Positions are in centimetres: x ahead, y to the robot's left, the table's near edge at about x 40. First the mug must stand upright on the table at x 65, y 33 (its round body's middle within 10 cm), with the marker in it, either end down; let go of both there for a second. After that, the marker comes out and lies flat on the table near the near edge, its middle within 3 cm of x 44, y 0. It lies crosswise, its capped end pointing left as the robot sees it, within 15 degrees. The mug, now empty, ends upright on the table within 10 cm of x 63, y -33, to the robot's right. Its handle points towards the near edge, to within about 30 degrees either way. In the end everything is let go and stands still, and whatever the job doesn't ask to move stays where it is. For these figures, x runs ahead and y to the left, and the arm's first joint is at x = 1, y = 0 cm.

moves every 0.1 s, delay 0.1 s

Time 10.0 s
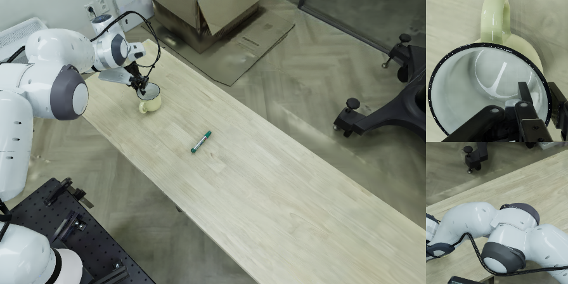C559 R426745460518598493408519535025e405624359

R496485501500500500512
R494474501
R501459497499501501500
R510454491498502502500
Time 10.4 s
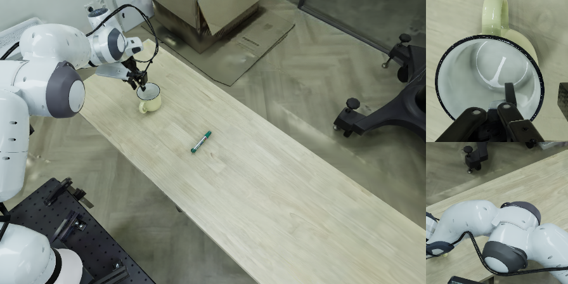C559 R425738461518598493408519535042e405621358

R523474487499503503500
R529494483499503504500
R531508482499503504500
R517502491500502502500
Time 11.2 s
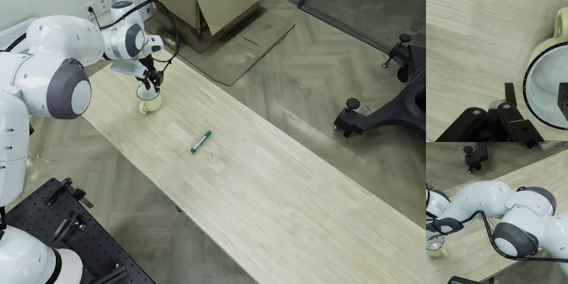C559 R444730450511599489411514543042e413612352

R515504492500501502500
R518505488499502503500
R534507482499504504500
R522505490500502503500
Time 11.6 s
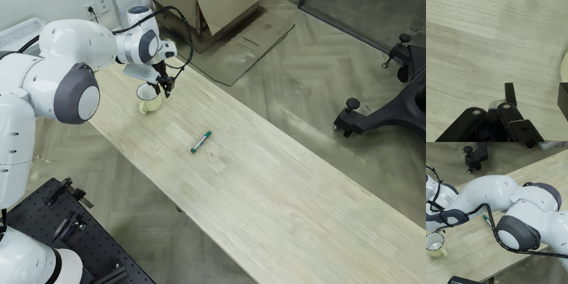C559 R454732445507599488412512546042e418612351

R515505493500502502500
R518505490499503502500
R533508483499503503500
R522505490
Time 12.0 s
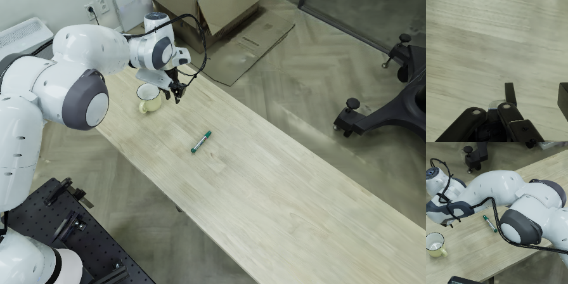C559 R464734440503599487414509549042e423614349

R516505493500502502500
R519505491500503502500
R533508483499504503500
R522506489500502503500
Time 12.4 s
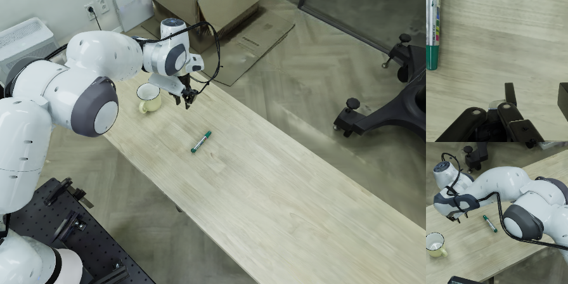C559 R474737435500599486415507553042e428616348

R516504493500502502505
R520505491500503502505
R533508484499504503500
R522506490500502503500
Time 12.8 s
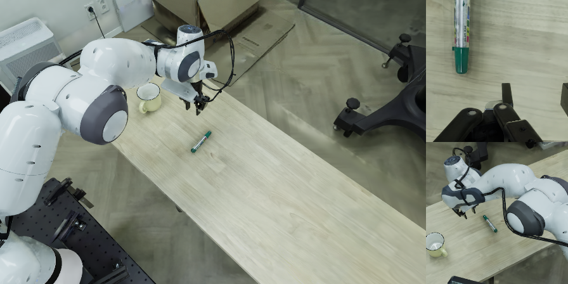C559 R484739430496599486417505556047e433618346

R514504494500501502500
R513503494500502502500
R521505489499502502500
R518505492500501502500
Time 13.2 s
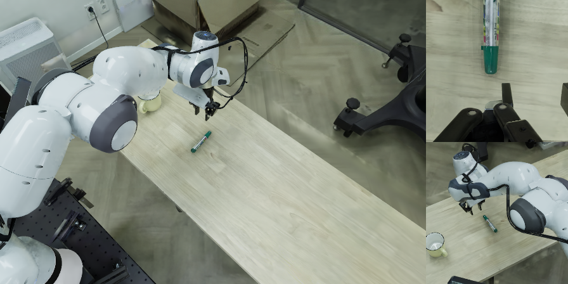C559 R492741426493599486419503559047e437622345

R509502497500501502500
R504500499
R507501497
R506502497500501501500
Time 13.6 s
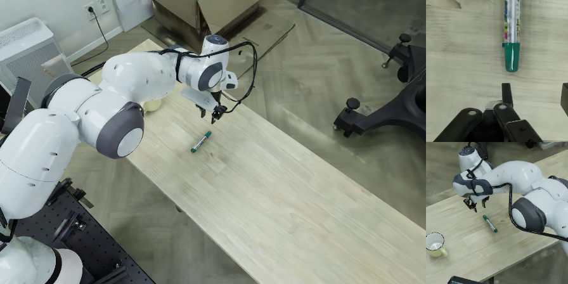C559 R496742424491599486420501560047e440625344

R506502497
R506501497
R506502498500501501500
R505502498
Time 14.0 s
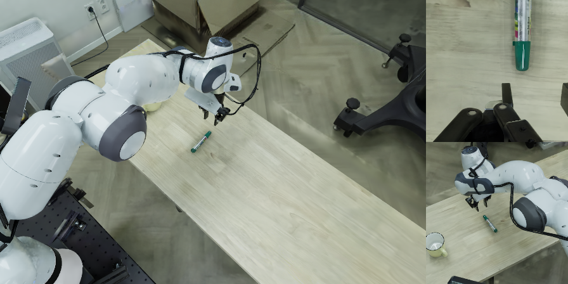C559 R499743422490599486420501561047e441627343

R504501498
hold
hold
hold
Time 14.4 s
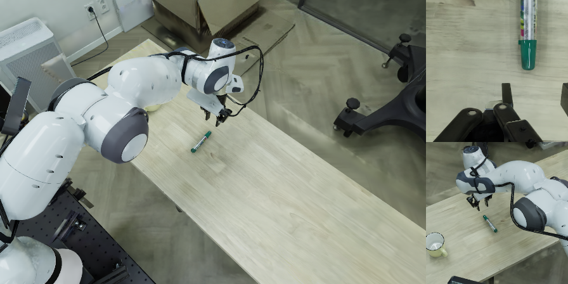C559 R500744422489598486421500561047e442628343

hold
R496508495
R492517491
R493523491500499500500
R495519493
R498514496
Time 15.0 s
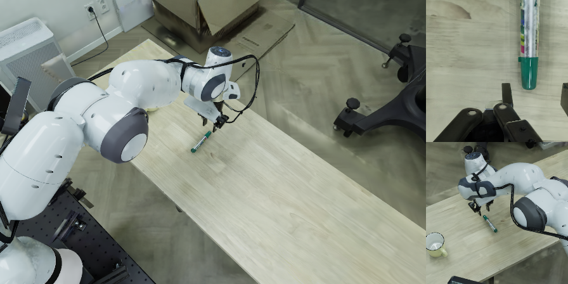C559 R497750419489598486420500561047e442628343

R499512496
R500509497
R500507498500499499492
R500506499500499499492
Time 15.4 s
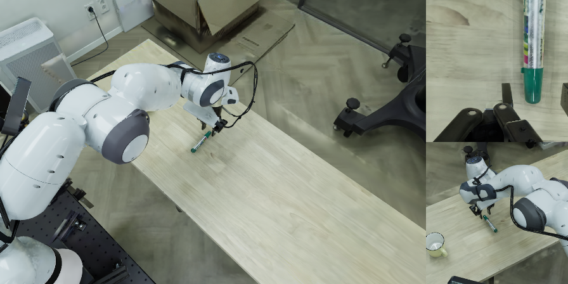C559 R496754417489598486420500560046e442629343

R500508499500500499494
R501509499
R501507500
R501505500
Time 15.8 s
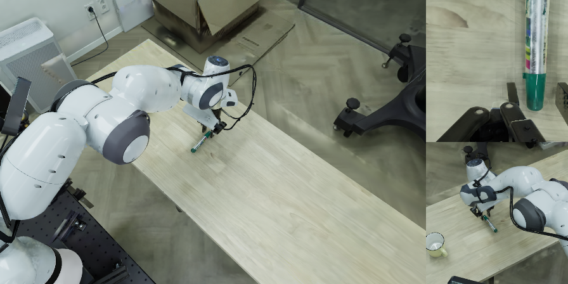C559 R496757417489598486420500560039e442630343

R501502501500500500461
R502501500500500500461
R502501500500500500464
R501501500500500500475
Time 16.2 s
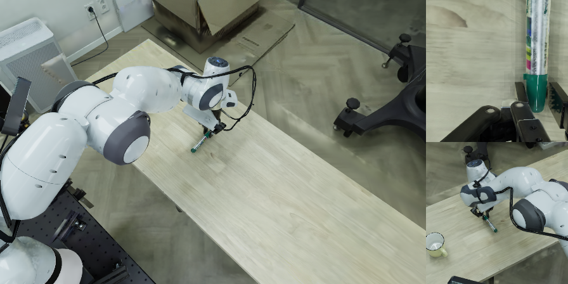C559 R496758417489598486420500560022e443630343

R500501501500500500482
R500501501500500500482
R498487502501499499482
R496474503501498499490
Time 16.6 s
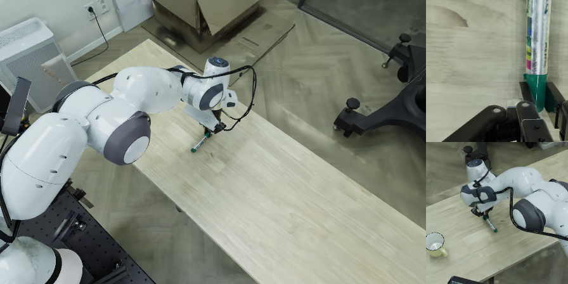C559 R496758417489598486420500560018e442629343

R484463510504493497490
R474464517507488495490
R466472521509486494490
R467474520509486495490
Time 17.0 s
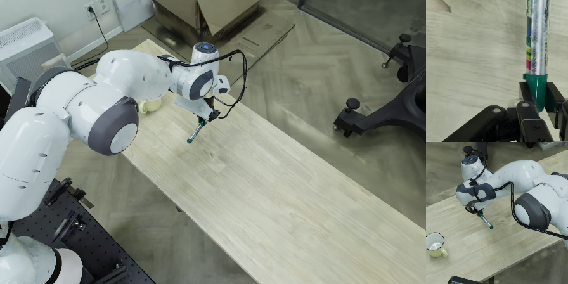C559 R489744424496600493413500549018e438617341

R470473520510486496490
R469473520511486496490
R467473520511486496490
R468473521510486497490
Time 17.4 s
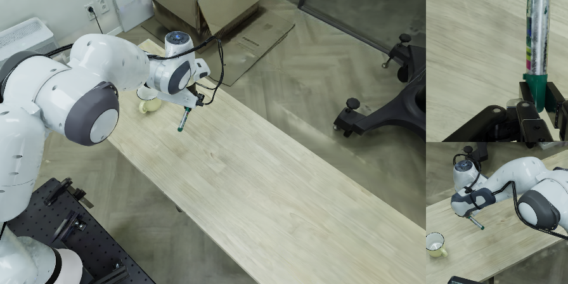C559 R475733433502600507404499529018e432604338

R469473521510486498490
R469473522511486498490
R468474521511486499490
R468474521511486500490
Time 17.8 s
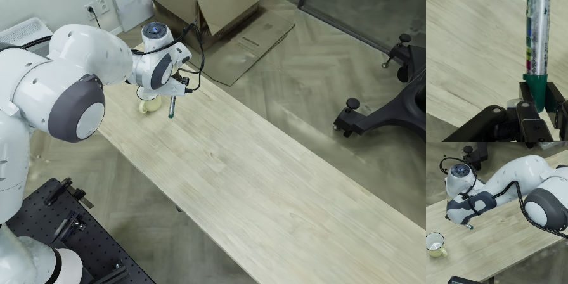C559 R462721444502597523400500508018e428597335

R471477519510487501490
R474482517509488501490
R480489511507491501490
R479489514508491501490
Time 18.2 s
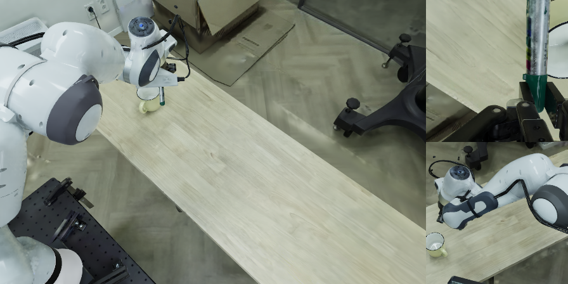C559 R450713452496593536401500490018e429594332

R477488516509488502490
R481492513507491502490
R482496512507491502490
R479497515508489502490
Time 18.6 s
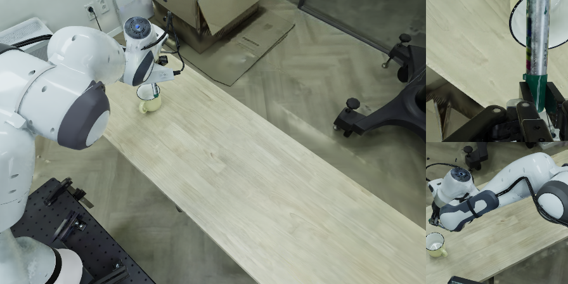C559 R442709458489589545403500476018e432595330

R481498513506492503490
R489502509505493503490
R488505509506492502490
R485507510506492503490
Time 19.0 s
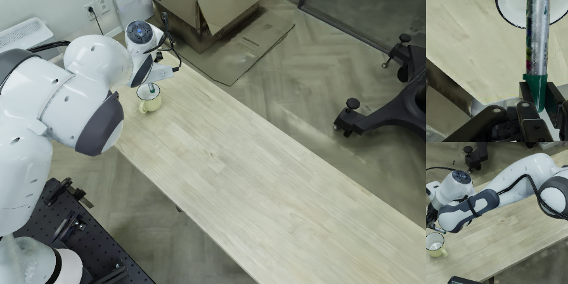C559 R435709463480584550407500463018e437600330

R491506507504494502490
R493503505503496501490
R495504503502497501490
R495507503502497501490
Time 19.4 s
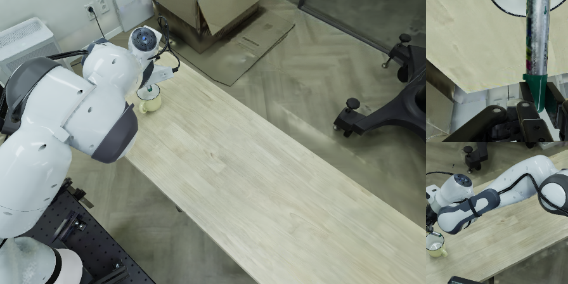C559 R431711466474580553410500456018e442606331

R497506503502497501490
R497505503502497501490
R496505502502497501490
R497503502
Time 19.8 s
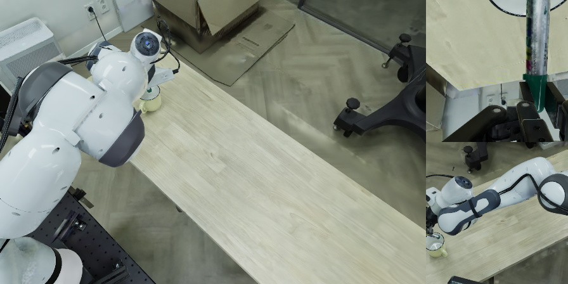C559 R429714467470579554412500452018e444609331

hold
hold
hold
hold
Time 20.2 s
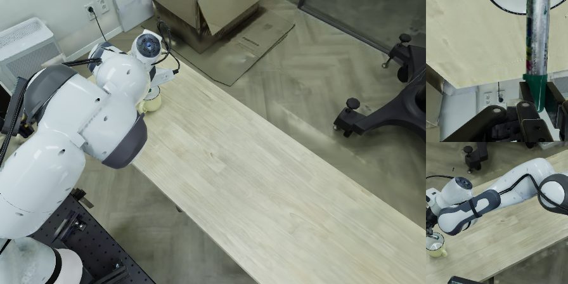C559 R429714467469578555413500452018e446612331

hold
R500505499503500502490
R500509499507500504490
R500517500512500506490
R500520500514500507490
R499521502509500505490
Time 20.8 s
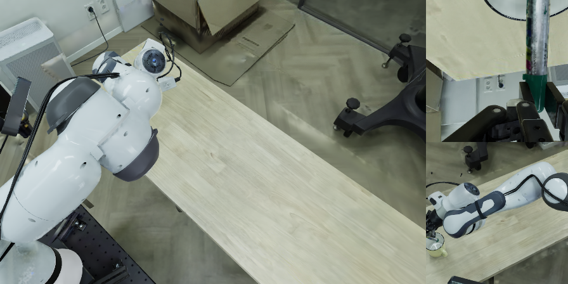C559 R429719467465570563412500452018e452620329

R500519501504500503490
R499514503502500501490
R499512504
R500511502
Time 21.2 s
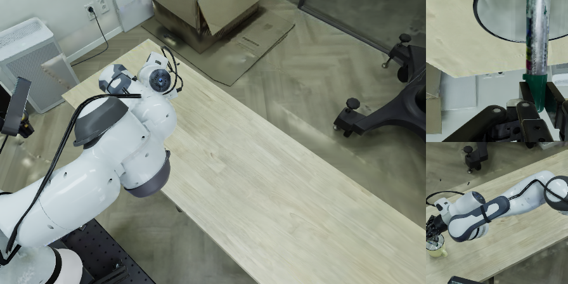C559 R428727467463564567412499452018e457631327

R501508501
R500505501
R500508501
R501508502
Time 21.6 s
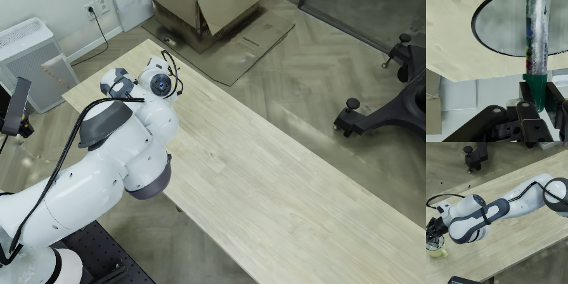C559 R428730467462564567412499452018e458634328

R501505502
R501504501
R500505501
R500504501
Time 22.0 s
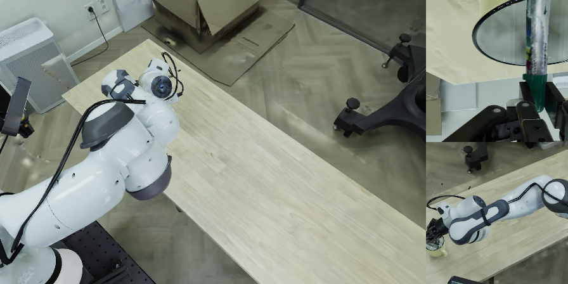C559 R429732467463564567412499452018e458636328

R500502502
hold
hold
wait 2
R501500501501500500540
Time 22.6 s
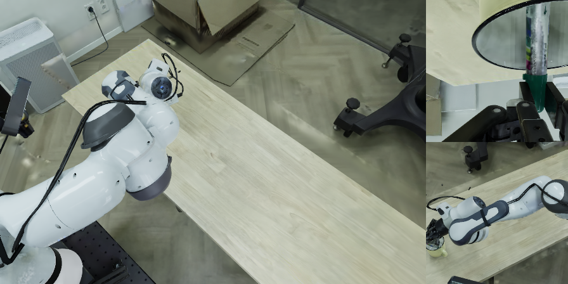C559 R428733467463564567412499452018e458637328

R501500500501500500540
R500500500500500500540
R500499500500500500536
R499499500500500500527
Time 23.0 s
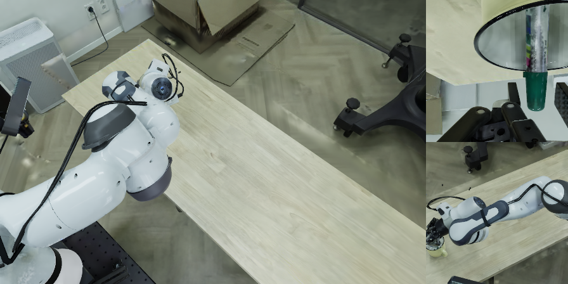C559 R429733467463564568412500452042e458638328

R500500499500500500517
R500500499500500500507
hold
hold
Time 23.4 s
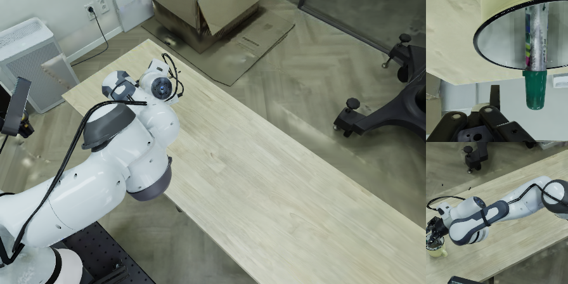C559 R429733467463564568412500452064e458637328

hold
hold
hold
hold
hold
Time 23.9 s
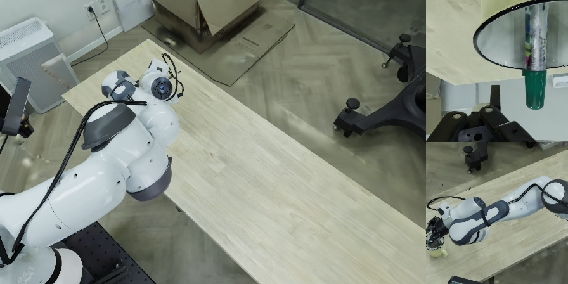C559 R429733467463564568412500452064e458637328

hold
hold
hold
hold
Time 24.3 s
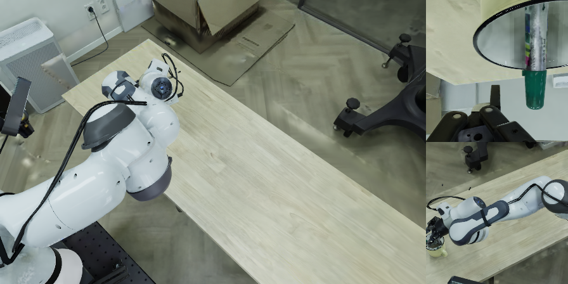C559 R429733467463564568412500452064e458637328

hold
hold
hold
R500501500500500500460
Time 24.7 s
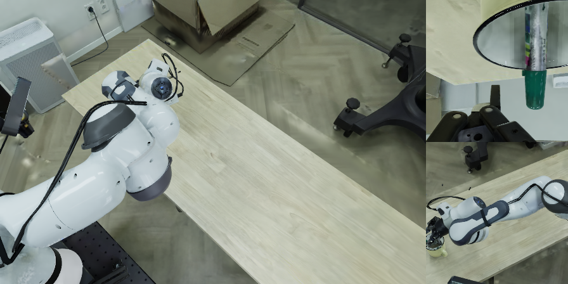C559 R429733467463564568412500452064e458637328

R500501500500500500460
R500501500500500500460
R500501500500500500460
R500501500500500500460
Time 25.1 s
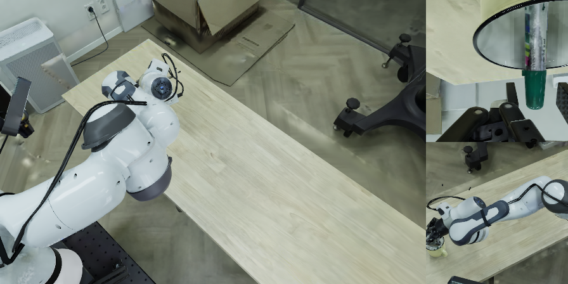C559 R429733467463564568412500452035e458637328

R500501500500500500471
R500500500500500500481
R500500500500500500482
R500500500500500500482
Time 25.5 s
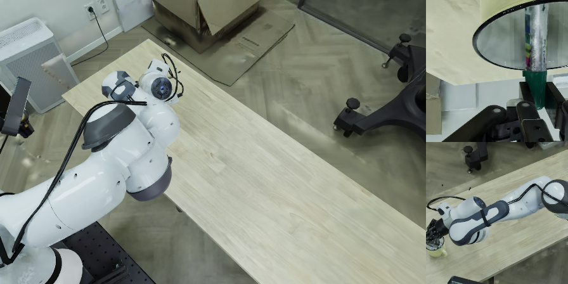C559 R429733467463564568412500452018e458636328

R500486500500500500482
R500473500
R500453499
R500446498
R502445488496499499490
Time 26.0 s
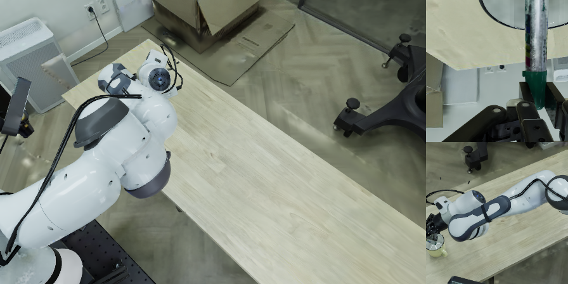C559 R429720468463563568412501452018e457628325

R503450479493498498490
R506473468491497496490
R507494464490496495490
R508508463490496495490
